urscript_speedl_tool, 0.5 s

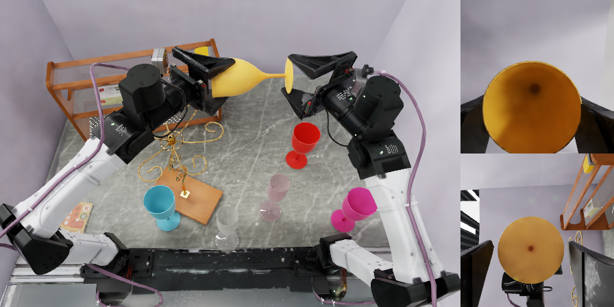R 142 479 485, -52 0 85, 0 100 0, 90. L 0 483 481, 68 2 73, 0 -100 3, 81. Camera 949, 1 86 51, 100 -2 0

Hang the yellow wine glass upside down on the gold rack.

speedl(in_tool([0.000, 0.001, 0.000, 0.00, 0.00, 0.00]), a=5) # right
rq_move(81) # right
speedl(in_tool([-0.002, -0.001, 0.000, 0.00, 0.01, 0.00]), a=5) # left
rq_move(64) # left
